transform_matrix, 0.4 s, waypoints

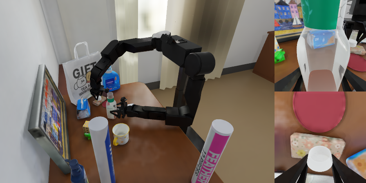R 619 -267 43, 1 1 -100, 71 71 2, 42. L 555 -50 74, 81 -58 -10, -58 -81 1, 62. Base. Camera 735 830 826, -31 -76 -56, -93 38 0
right matrix: -0.706 0.708 0.012 0.619 0.709 0.706 0.012 -0.267 0.000 0.017 -1.000 0.043; gripper: 0.042
left matrix: 0.086 -0.581 0.809 0.555 -0.044 -0.814 -0.580 -0.050 0.995 0.014 -0.096 0.074; gripper: 0.062
base: 0.000 0.000 0.000

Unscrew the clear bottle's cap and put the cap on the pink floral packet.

right matrix: -0.705 0.709 0.001 0.614 0.709 0.705 0.011 -0.268 0.007 0.008 -1.000 0.037; gripper: 0.000
left matrix: 0.086 -0.579 0.811 0.555 -0.044 -0.815 -0.578 -0.045 0.995 0.014 -0.095 0.071; gripper: 0.022
